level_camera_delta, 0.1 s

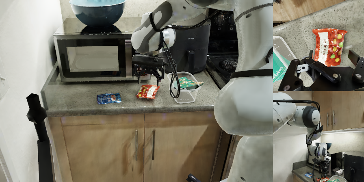R 57 586 1046, -1 100 1, -97 -1 26, 88. Camera 651, 0 51 86, 100 0 0

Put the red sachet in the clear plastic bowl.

R499509502500500500499
